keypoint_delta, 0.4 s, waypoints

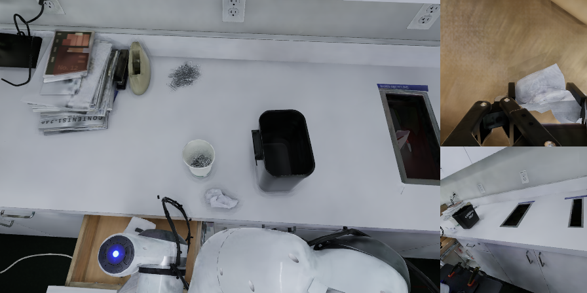R -241 912 94, -12 99 9, -90 -6 -44, 60. Camera 792, 0 89 45, 100 0 0

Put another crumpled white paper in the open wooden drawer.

R497518498466495491536502526
